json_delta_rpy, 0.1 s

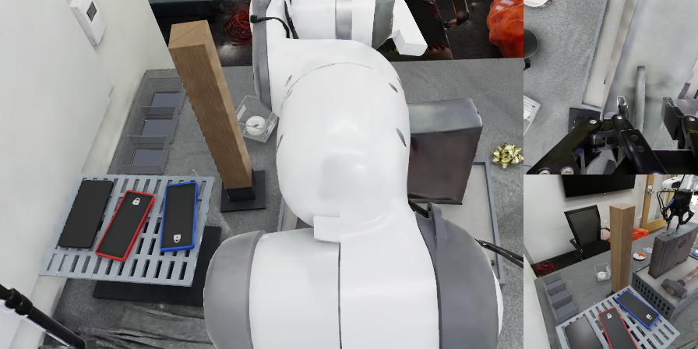R 605 33 381, 0 2 -100, -97 -24 0, 38. Camera -10 4 1066, 55 21 -81, 13 -98 -16

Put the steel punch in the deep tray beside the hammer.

{"arm": {"position": {"x": 0.2, "y": -0.2, "z": -0.4}, "grip": 0.43}}
